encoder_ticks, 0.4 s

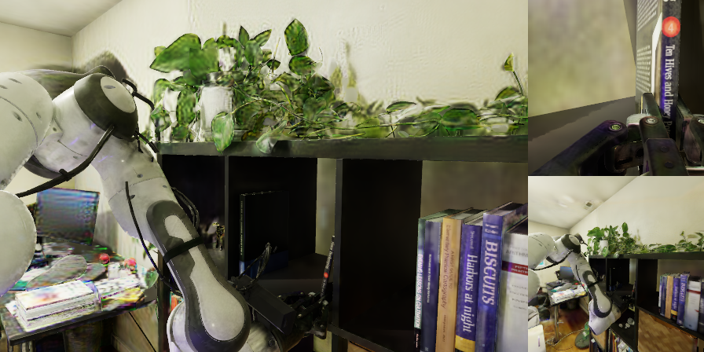R joints 50 57 -39 -135 -145 89 40, 639 -36 42, 96 -11 26, -6 -98 -20, 13. Camera 23 -448 346, 72 69 -7, 70 -72 1
2619,2696,1602,517,402,3064,2503,13

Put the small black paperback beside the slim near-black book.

2648,2692,1568,473,362,3012,2477,0
